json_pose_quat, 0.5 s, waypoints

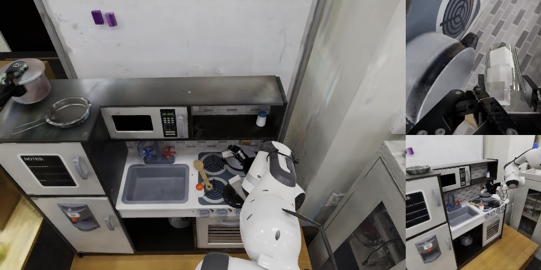R 815 -209 116, 87 36 -34, 13 49 86, 47. Camera 148 -32 940, 68 -6 -73, -10 -100 -1
{"arm": {"position": [0.815, -0.209, 0.116], "rotation": [0.411, 0.305, 0.760, 0.401], "gripper": 0.047}}

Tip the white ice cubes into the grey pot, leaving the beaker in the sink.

{"arm": {"position": [0.823, -0.214, 0.115], "rotation": [0.278, 0.511, 0.598, 0.552], "gripper": 0.008}}
